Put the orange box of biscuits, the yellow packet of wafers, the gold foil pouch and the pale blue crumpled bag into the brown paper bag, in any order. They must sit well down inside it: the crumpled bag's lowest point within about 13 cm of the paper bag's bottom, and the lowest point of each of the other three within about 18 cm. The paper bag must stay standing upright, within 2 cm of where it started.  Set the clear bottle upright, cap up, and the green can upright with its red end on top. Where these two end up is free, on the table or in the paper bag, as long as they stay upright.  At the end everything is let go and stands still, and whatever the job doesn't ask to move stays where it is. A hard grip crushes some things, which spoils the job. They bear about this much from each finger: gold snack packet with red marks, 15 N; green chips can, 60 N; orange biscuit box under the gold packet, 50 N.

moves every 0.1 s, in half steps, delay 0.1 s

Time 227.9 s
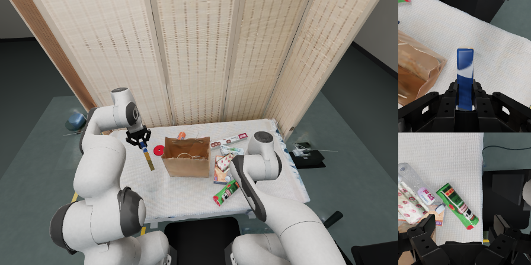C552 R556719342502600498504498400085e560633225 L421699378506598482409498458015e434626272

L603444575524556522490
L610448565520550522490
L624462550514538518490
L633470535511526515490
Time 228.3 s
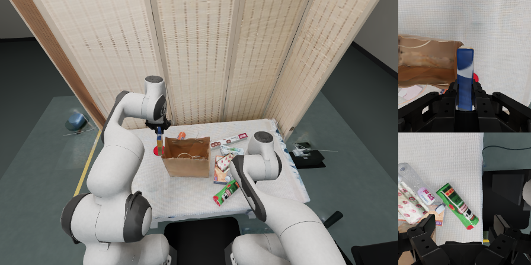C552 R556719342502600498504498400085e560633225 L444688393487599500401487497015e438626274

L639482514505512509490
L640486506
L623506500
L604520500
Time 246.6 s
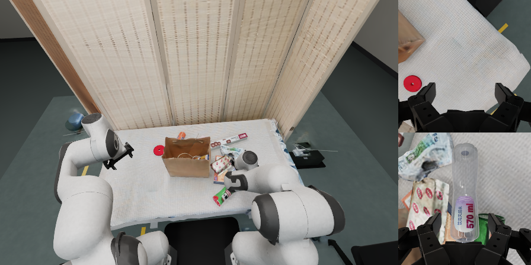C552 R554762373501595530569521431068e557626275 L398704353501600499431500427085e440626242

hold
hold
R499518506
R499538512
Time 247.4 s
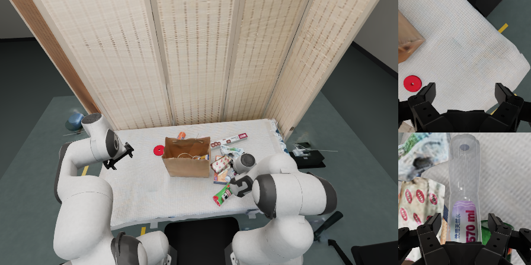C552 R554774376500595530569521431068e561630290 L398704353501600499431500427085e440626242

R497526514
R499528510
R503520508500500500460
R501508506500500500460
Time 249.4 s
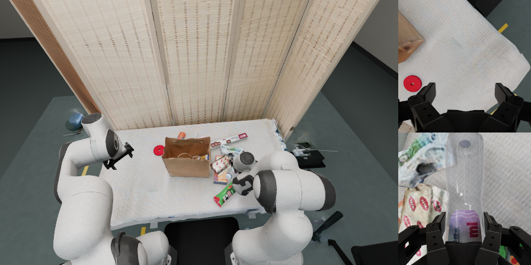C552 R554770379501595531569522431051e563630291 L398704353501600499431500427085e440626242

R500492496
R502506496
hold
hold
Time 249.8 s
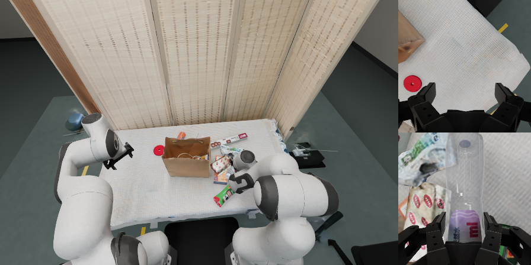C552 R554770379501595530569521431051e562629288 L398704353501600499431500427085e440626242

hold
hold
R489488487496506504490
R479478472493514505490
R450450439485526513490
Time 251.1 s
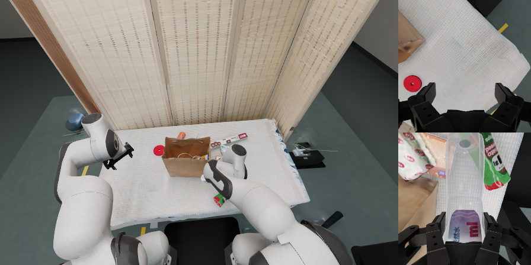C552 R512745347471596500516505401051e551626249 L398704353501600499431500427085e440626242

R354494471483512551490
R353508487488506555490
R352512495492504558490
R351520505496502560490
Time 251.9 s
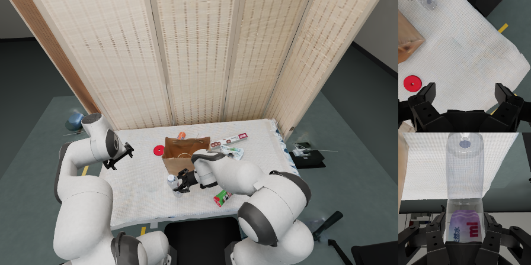C552 R455750342413549491509499400051e546629282 L398704353501600499431500427085e440626242

R478554504503502508490
R500542502
R498528502
R498510504
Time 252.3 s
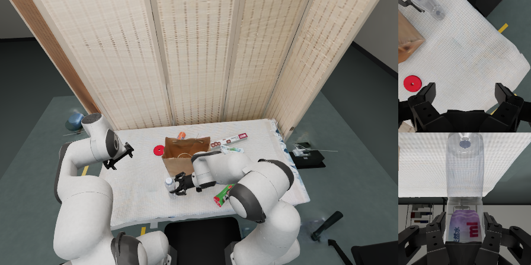C552 R451759343411544492509500400051e542634295 L398704353501600499431500427085e440626242

R498502502
hold
hold
hold
R500500502500500500534
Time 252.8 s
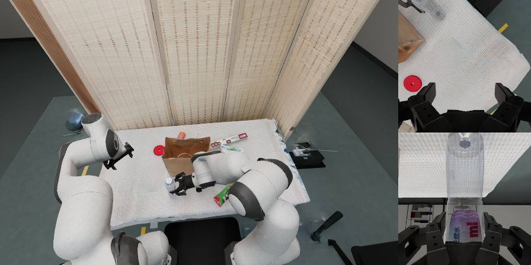C552 R451760343410544492509500400051e542635296 L398704353501600499431500427085e440626242

R500500500500500500534
R500500500500500500534
R500502500500500500526
R500502500500500500518
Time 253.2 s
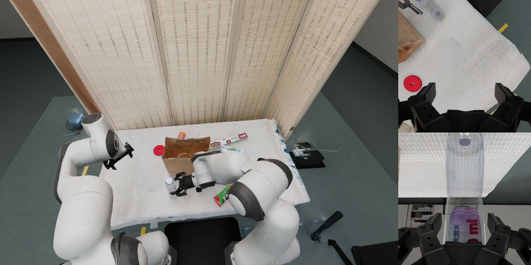C552 R451760343410544492509500400072e542635296 L398704353501600499431500427085e440626242

R500502500500500500509
hold
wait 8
R516492502
R532484503
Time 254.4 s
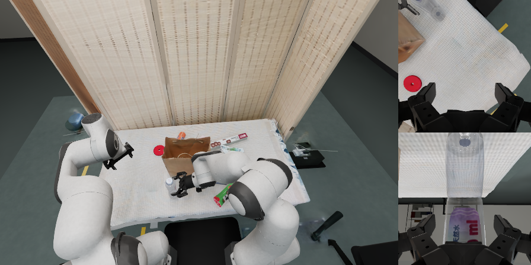C552 R451760343410544492509500400085e543634296 L398704353501600499431500427085e440626242

R560468504
R576460504
R566464501
R550474499
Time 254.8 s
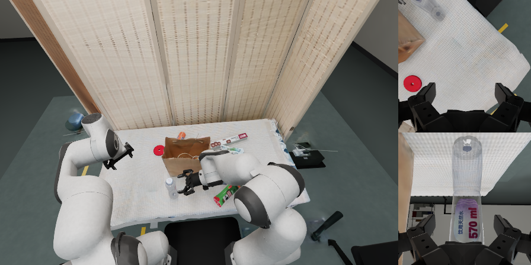C552 R463754345410544493508501400085e547631290 L398704353501600499431500427085e440626242

R520490496
R508496497
R500500496
R500500496
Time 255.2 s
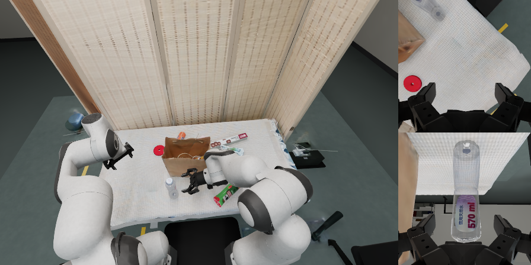C552 R467752345410544493508501400085e549629286 L398704353501600499431500427085e440626242

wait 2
R511506489497494492500
R520512484496488481500
R545526468492474459500
R561534454487464444500
R579540450486454434500
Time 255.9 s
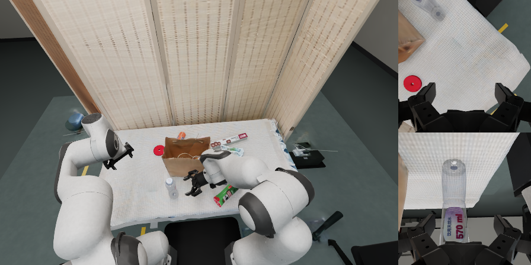C552 R473757340423560479521493403085e549629284 L398704353501600499431500427085e440626242

R583540454488452437500
R555526475492470459500
R558524484500470456500
R580532482506458444500
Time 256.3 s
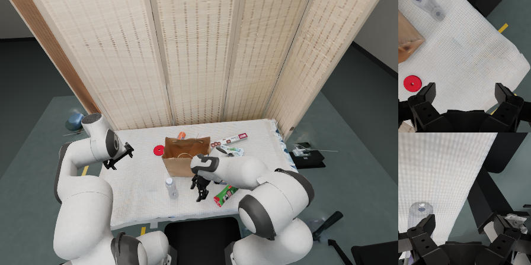C552 R487764332459581458542475412085e548628283 L398704353501600499431500427085e440626242

R604534486515450425500
R594526503523452430500
R594518521537454433500
R590514529545456436500
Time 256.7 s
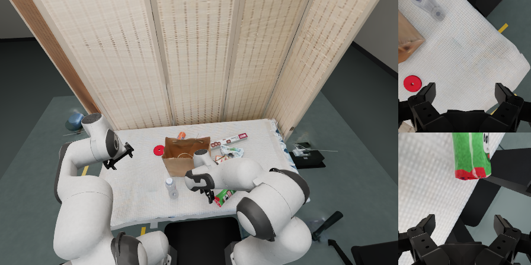C552 R507770330516592465555462425085e546629283 L398704353501600499431500427085e440626242

R579508538550460443500
R574504542550462445500
R553502533536472461500
R530502523525484474500
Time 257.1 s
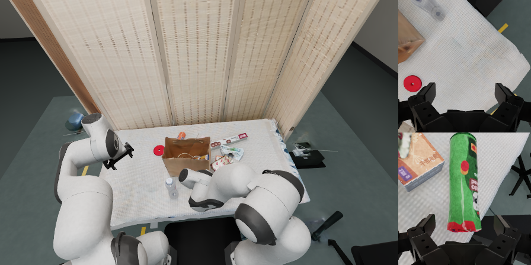C552 R523772337557582506560463430085e543629282 L398704353501600499431500427085e440626242

R513500511509494489500
R503498506
hold
hold
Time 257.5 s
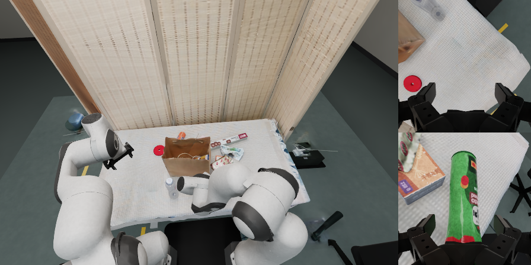C552 R526772339564576515561463430085e542630284 L398704353501600499431500427085e440626242

hold
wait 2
R508510501
R516522504
R535546508
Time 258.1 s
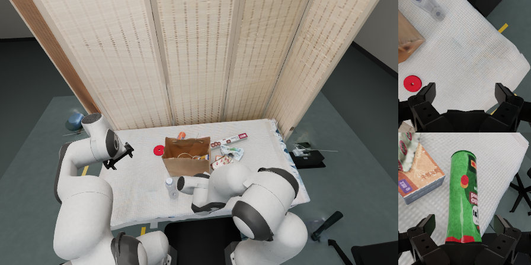C552 R526773339564576514561462430085e542630285 L398704353501600499431500427085e440626242

R547560513502498502500
R545558513
R535546512
R521530508
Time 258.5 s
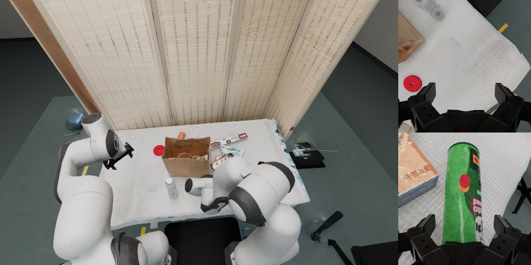C552 R535783341563577514561463430085e542633293 L398704353501600499431500427085e440626242

R518524506
R512512505502498500460
R504504504502498500460
R498500502502500500460
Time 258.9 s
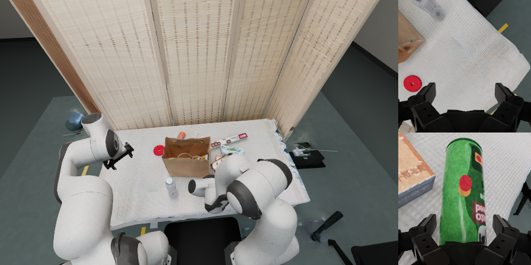C552 R538787342563576515562463430077e541635297 L398704353501600499431500427085e440626242

R498500500500500500460
R500500500500500500460
R500500500500500500460
R500500500500500500460
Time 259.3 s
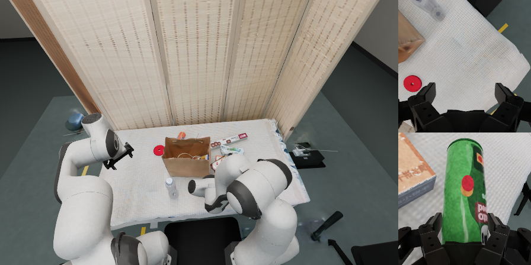C552 R538787342563576515562463430065e541635297 L398704353501600499431500427085e440626242

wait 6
R500478500
R500456500
R502436498
R502438496
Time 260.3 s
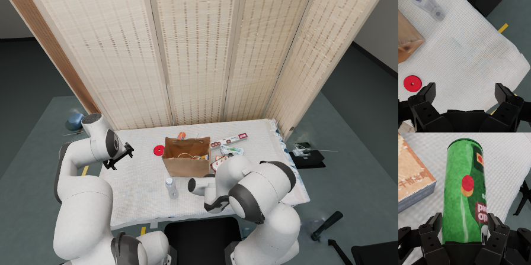C552 R538780342563576516562464430065e543632292 L398704353501600499431500427085e440626242

R503468494
R502490498
R502504498
hold
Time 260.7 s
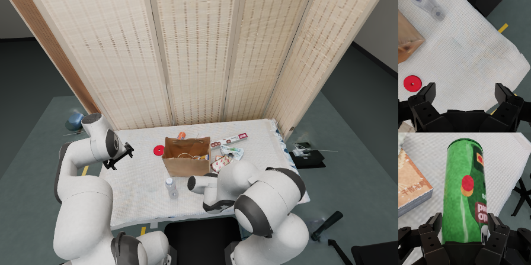C552 R538776342563576515562463430065e545630286 L398704353501600499431500427085e440626242

hold
hold
hold
hold
R490494495493506505490
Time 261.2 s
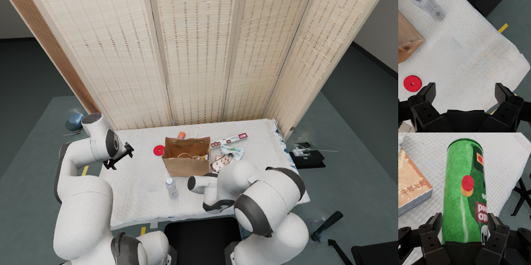C552 R538776342563577515562463430065e545630286 L398704353501600499431500427085e440626242

R481490490487510513490
R454476481471524527490
R436466472460534538490
R413456467453542548490
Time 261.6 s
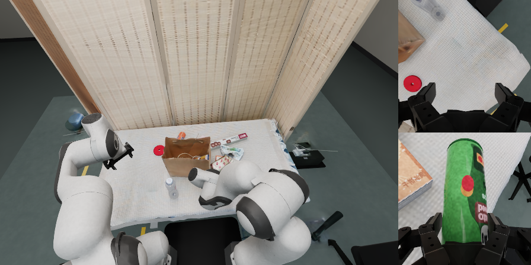C552 R532774339553585497558462428065e546629283 L398704353501600499431500427085e440626242

R407454469453544550490
R394456475460546556490
R389456487470548561490
R388458499486548565490
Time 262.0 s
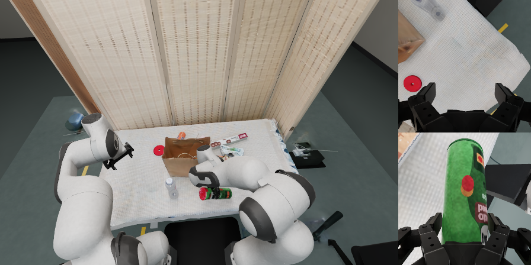C552 R512764334511591459548460422065e548628281 L398704353501600499431500427085e440626242

R389460503495548566490
R392466513508548565490
R398472518514548566490
R407478527520546564490
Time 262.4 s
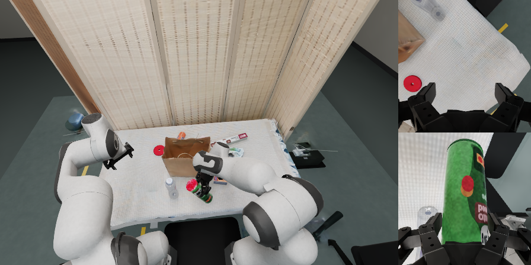C552 R489756337455582464533477408065e550627277 L398704353501600499431500427085e440626242

R417482524520540558490
R448490519516526538490
R466508515512518525490
R470518515508516523490
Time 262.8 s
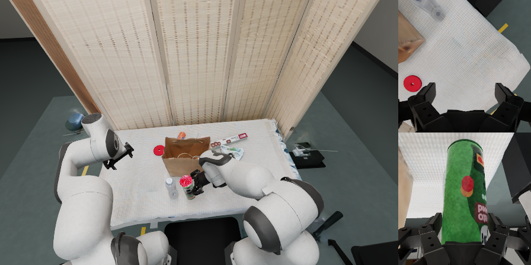C552 R476753341424563486514496401065e550627277 L398704353501600499431500427085e440626242

R479538512506512517490
R492552503504504504490
R497538506
R495522506
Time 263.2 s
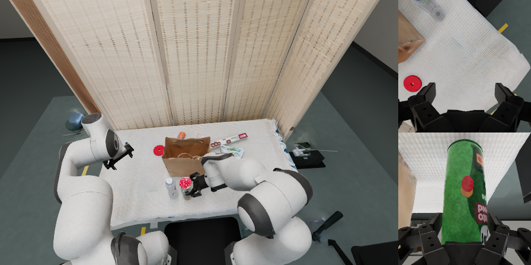C552 R473761342418557493509500400065e548629285 L398704353501600499431500427085e440626242

R500508502
hold
hold
hold
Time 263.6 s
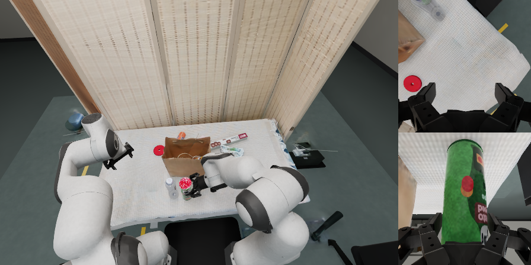C552 R473763342418557493509500400065e547630288 L398704353501600499431500427085e440626242

R500498502500500500520
R500500502500500500520
R500500502500500500520
R500500500500500500513
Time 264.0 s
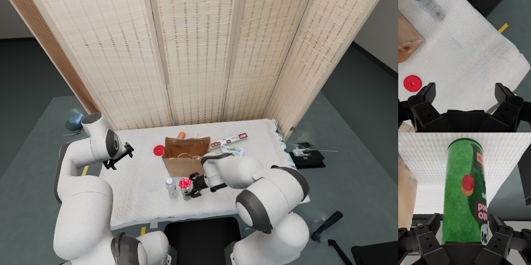C552 R472763342418557493509500400076e547630287 L398704353501600499431500427085e440626242

hold
hold
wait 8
R514490501
R528480503
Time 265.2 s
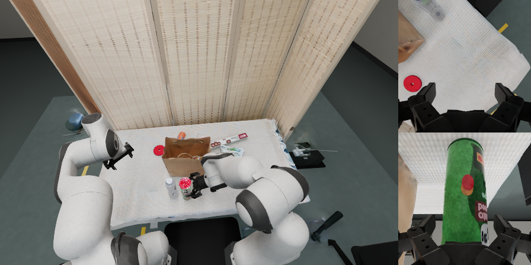C552 R473763342418557493508500400085e548629286 L398704353501600499431500427085e440626242

R554462503
R568452505
R562458504
R546468503
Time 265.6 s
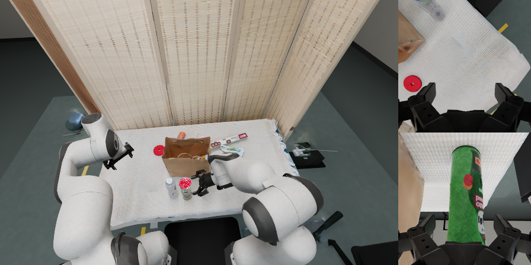C552 R483755344418557494508501400085e551627279 L398704353501600499431500427085e440626242

R518488498
R506496499
hold
hold
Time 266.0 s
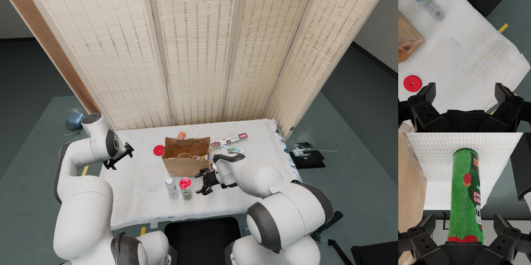C552 R487752344418557493508500400085e553626274 L398704353501600499431500427085e440626242

hold
R516492500498500498500
R530484501496500498500
R554486501476504480460
R564498500458508462460
R567524509449514445460
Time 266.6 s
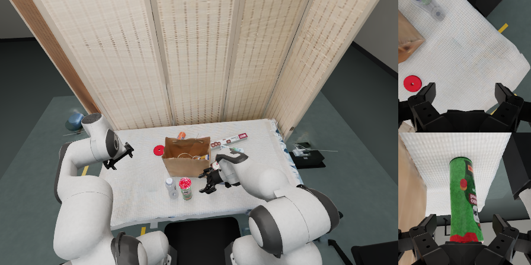C552 R495751344424564488505488401077e554625272 L398704353501600499431500427085e440626242

R543522514468514461460
R547540513468514459463
R533528509475512469472
R551540529477518451482
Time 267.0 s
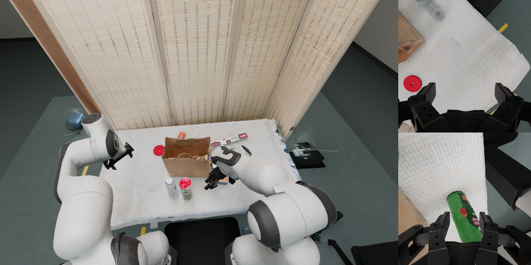C552 R505757346444579476487463408040e554626275 L398704353501600499431500427085e440626242

R534528525485520464491
R551546531483522452500
R536532524485520466500
R558532548493524453500
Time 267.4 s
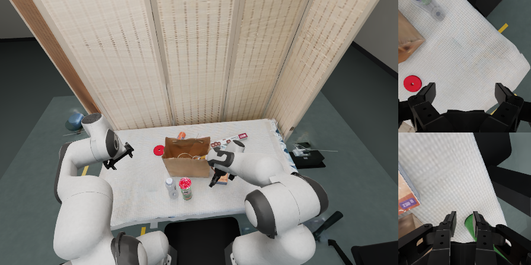C552 R514764351465589471461459418026e554628283 L398704353501600499431500427085e440626242

R536514538499522468500
R552518547503524454500
R533516531499522468500
R551508557508526457500
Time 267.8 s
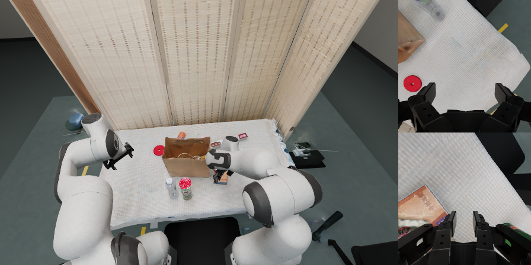C552 R523769359487596474437472427026e553630289 L398704353501600499431500427085e440626242

R559494570515536453500
R554488562516526457500
R529494535509516475500
R511500511503508490500
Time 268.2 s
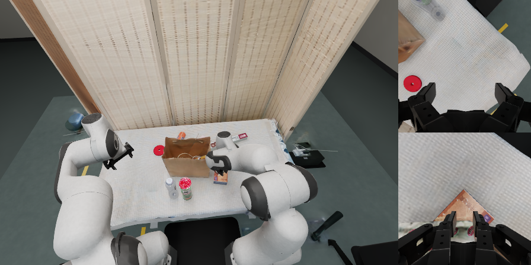C552 R533768371510598483419498441026e553631293 L398704353501600499431500427085e440626242

R507498507
R500500500
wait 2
R498520498
R498536496
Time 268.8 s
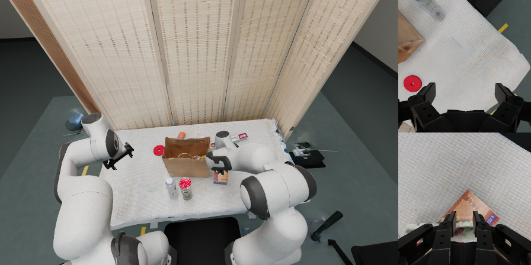C552 R534768372513598483418501443026e553632294 L398704353501600499431500427085e440626242

R498550496
R502548498
R502534502
R500524502
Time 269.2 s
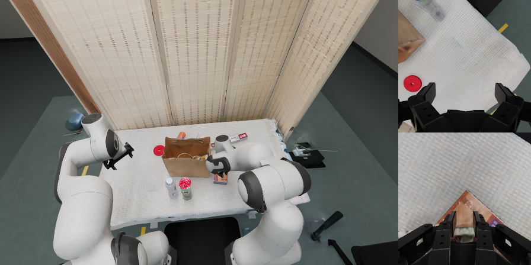C552 R534777371512598483418500443026e552634299 L398704353501600499431500427085e440626242

R500510502
hold
hold
hold
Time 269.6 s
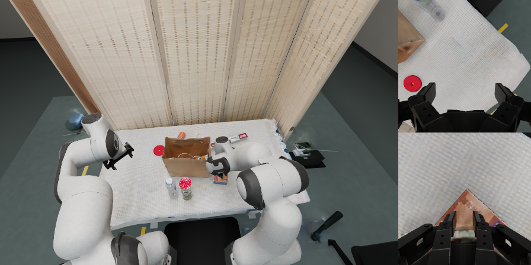C552 R534779371512598483418500443026e552635301 L398704353501600499431500427085e440626242

hold
R500504500
hold
hold
hold
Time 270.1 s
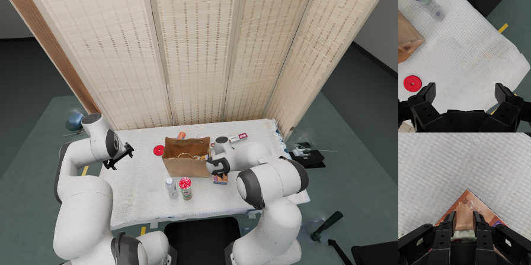C552 R534780371513598483418501443026e552635301 L398704353501600499431500427085e440626242

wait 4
R500526500
R500528500
R500524500
R500512500
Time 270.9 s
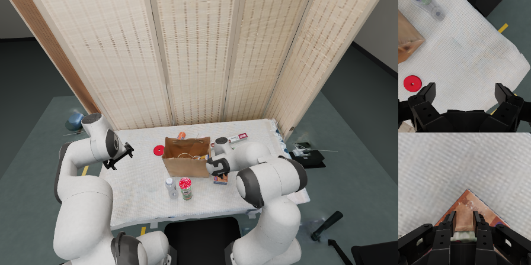C552 R534781371513598484418501443026e551636302 L398704353501600499431500427085e440626242

R500506500
R500502500
R503498488
R507498475
R510502459
R511506453
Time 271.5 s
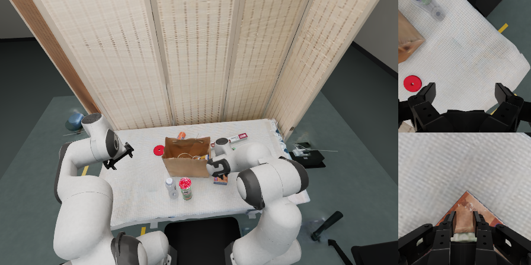C552 R535781369513598484418501442026e552635300 L398704353501600499431500427085e440626242

R511508455
R511506453
R511504451
R511504451
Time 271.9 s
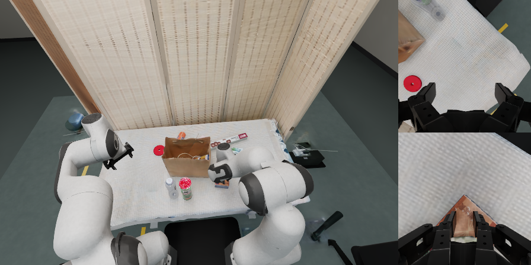C552 R537781360513598484418502442026e552632295 L398704353501600499431500427085e440626242

R507508467
R507508473
R507508473
R507506467
